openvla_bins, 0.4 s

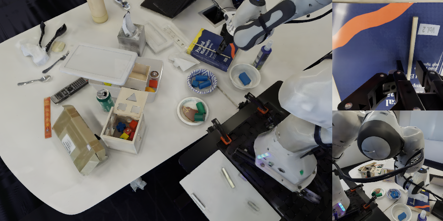R 279 -315 1196, -21 35 91, -48 78 -41, 25. Camera 978, 1 -46 -89

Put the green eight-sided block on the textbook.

114 143 84 123 117 86 76
